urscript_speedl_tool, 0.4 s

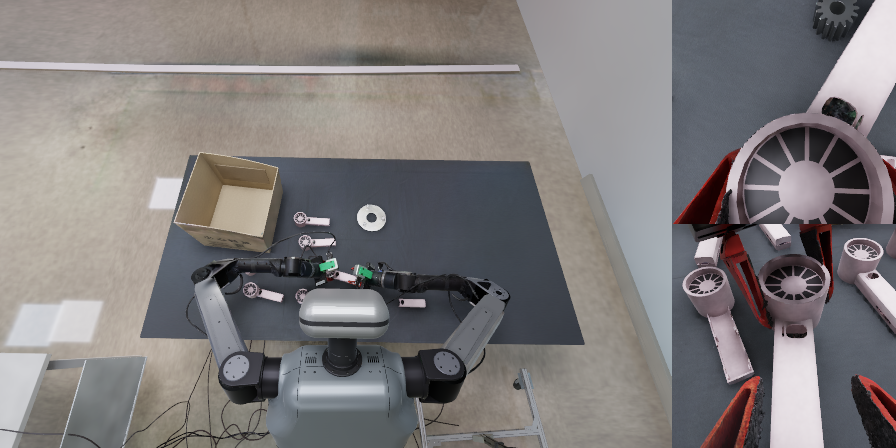R 83 1121 251, -80 56 23, 28 0 96, 47. L -11 1155 276, 55 82 14, 24 0 -97, 57. Camera 1246, 1 92 39, 100 -2 0

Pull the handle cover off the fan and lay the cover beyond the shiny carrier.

speedl(in_tool([-0.047, 0.002, 0.044, 0.00, 0.00, 0.00]), a=5) # right
rq_move(129) # right
speedl(in_tool([0.000, 0.000, 0.000, 0.00, 0.00, 0.00]), a=5) # left
rq_move(210) # left
